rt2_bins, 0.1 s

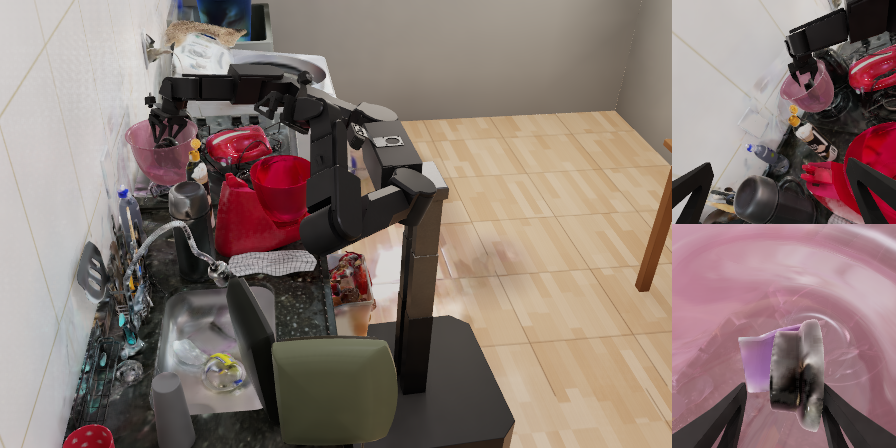R 748 -310 302, 32 13 -94, -67 -67 -32, 56. L 439 61 537, 70 -66 -27, -66 -46 -60, 99. Base. Camera 550 1698 1317, -14 -81 -56, -99 17 0

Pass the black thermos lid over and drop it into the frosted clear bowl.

0 126 128 132 128 129 129 111 128 128 128 128 128 128 1 128 128 128
